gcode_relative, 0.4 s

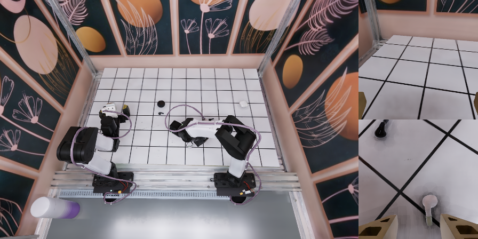R 235 -152 42, 42 -45 -79, -78 -62 -6, 36. L 360 324 118, 97 17 -15, 17 -99 1, 93. Camera -186 -53 947, 49 2 -87, 1 -100 -2

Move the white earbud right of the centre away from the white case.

T1 G91 G1 X0.0 Y0.2 Z0.1 A0.1 B0.0 C-0.1 S35.1
